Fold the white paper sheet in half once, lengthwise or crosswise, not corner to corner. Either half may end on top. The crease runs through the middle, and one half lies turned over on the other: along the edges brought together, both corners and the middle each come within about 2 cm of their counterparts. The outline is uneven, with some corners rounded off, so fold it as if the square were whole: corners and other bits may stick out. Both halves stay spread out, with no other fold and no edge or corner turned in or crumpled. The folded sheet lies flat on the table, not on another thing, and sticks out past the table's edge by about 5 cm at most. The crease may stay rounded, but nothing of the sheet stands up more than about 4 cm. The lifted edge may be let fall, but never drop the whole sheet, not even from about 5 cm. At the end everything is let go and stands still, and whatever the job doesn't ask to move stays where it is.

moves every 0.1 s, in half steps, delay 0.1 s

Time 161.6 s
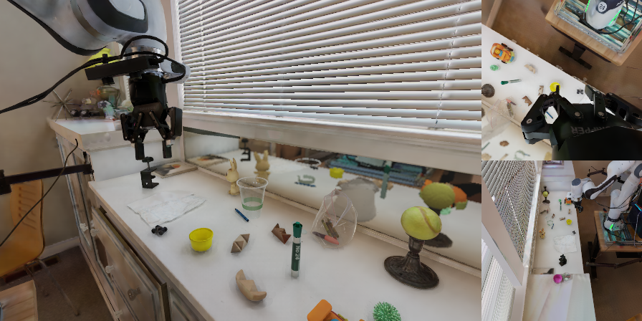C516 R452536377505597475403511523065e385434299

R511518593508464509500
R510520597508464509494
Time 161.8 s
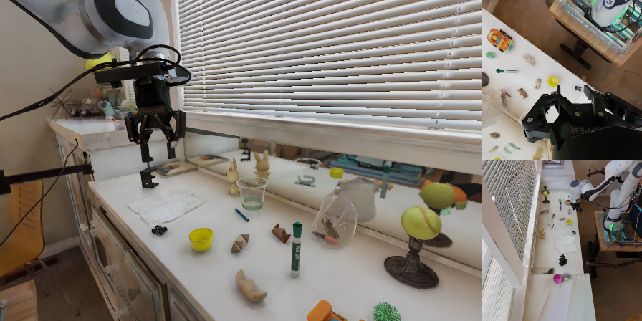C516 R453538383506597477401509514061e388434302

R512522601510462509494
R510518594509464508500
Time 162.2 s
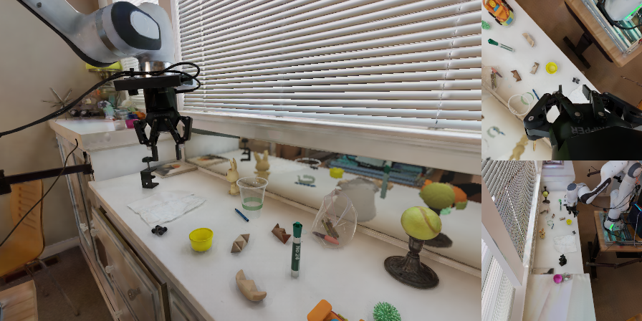C516 R454541395507598482400506496053e393435309

R510518594508464509500
R511522598508464509494
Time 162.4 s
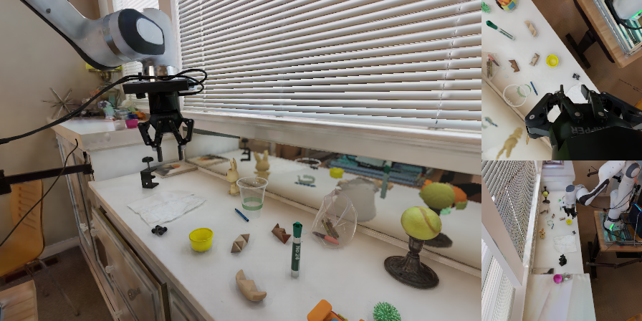C516 R454543401507598484401504487049e396435313

R512526601510462509494
R510526600510464509500
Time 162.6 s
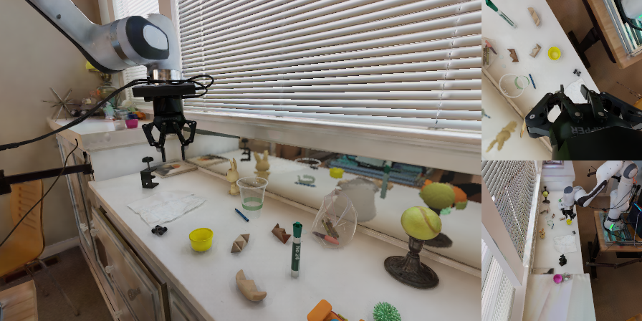C516 R455545407506599486403503478042e399436317

R509530601509464508500
R510534603509464508500
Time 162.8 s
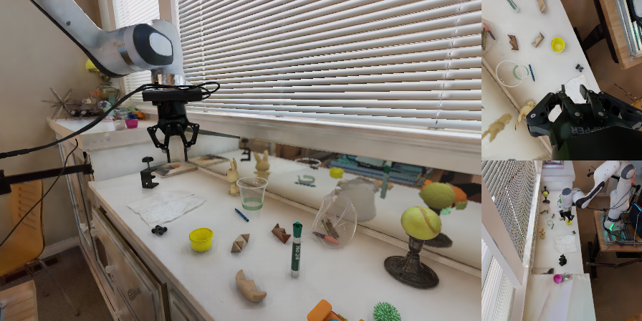C516 R455547414506599488405502470042e402438321

R512536607509464508500
R509528583507474507500
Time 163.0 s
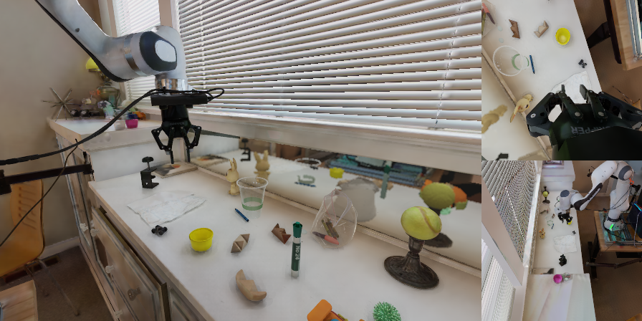C516 R456550420505599490408501461042e405439325

R510530582507474507500
R511534587507474507500
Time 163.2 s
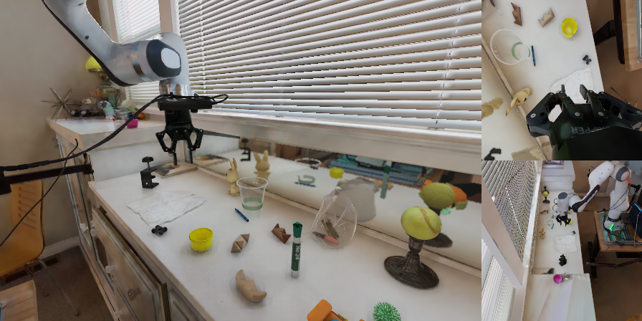C516 R456552425504600492410500456042e407441329

R511540596507470507500
R509532583506476505500
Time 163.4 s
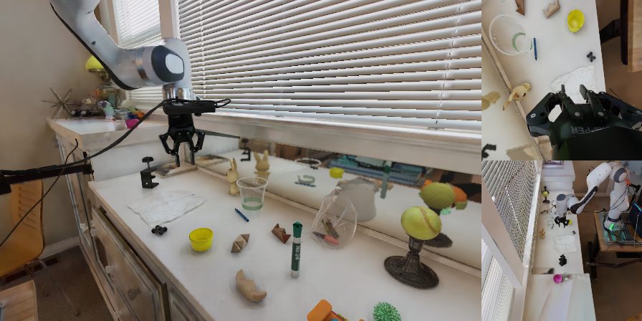C516 R456555430504600493413500450042e410443333

R511538584506476505500
R512536583507476504500
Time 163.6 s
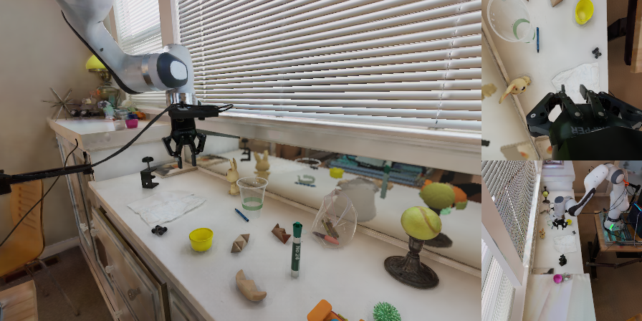C516 R456558435502600494416499445042e412446336

R513534581507476504500
R513530573506478502500
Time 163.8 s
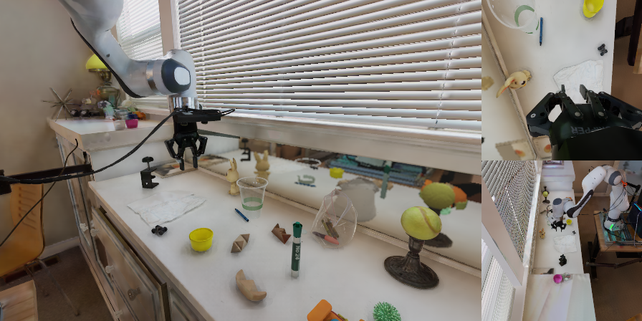C516 R456561440501600496419499441042e414449340

R513522560506482502500
R513518552506484500500
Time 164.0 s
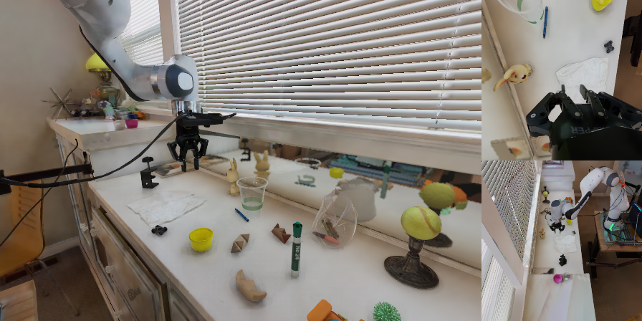C516 R457564443500600496422498438042e416451343

R513512546506486500500
R511510542504488498500
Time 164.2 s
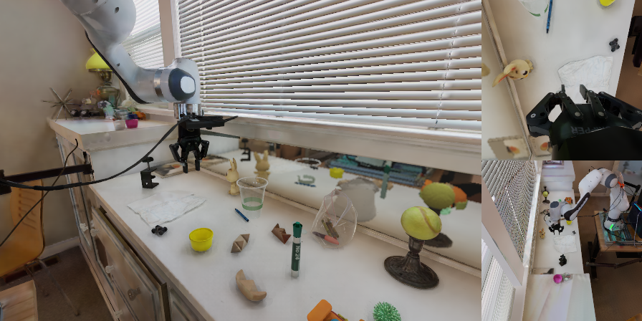C516 R457565445500600497423498436042e417452344

R512508538504490498500
R511508536504490498500
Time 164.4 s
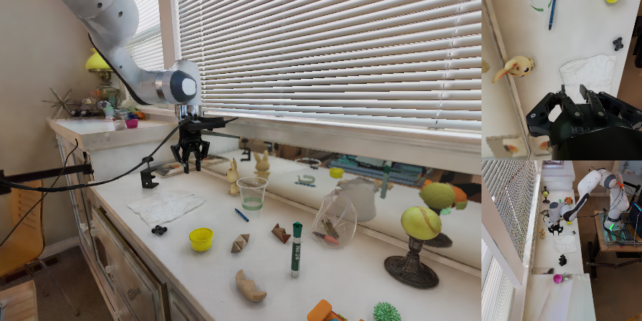C516 R457566448500600498425498434042e418454346

R510508533504490498500
R510506533504490498500
